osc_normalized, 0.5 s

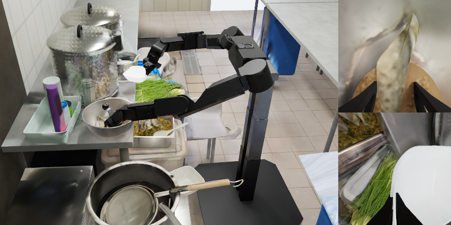R 470 -363 129, 39 0 -92, 80 -49 34, 3. L 700 4 19, 53 -35 -77, -60 -80 -5, 49. Camera 553 1565 1164, -9 -82 -56, -99 11 0

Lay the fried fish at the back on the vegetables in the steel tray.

[0.000, 0.000, 0.000, 0.000, 0.000, 0.000, 1.00, 0.001, -0.003, -0.006, 0.001, 0.010, -0.003, 0.25]
